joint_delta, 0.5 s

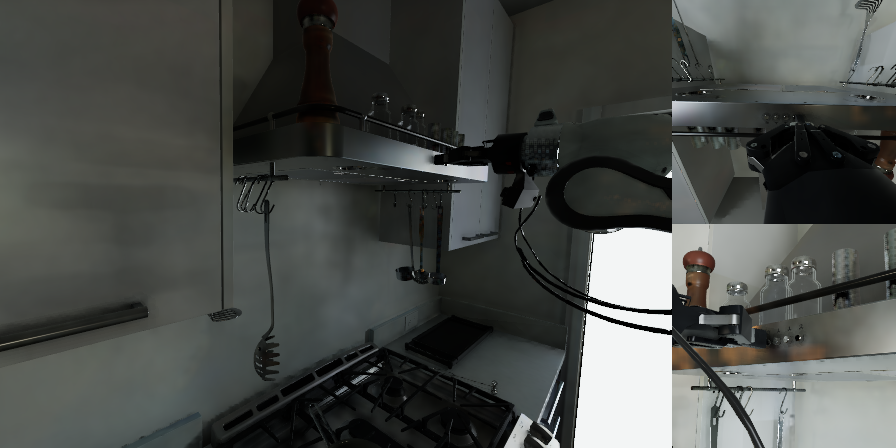R joints 8 -36 10 -114 13 169 -7, 483 187 781, 95 32 0, -32 95 0, 0. Camera -4 684 693, 89 -45 -9, -45 -89 2

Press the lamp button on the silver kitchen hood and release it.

R505415487447502468498501
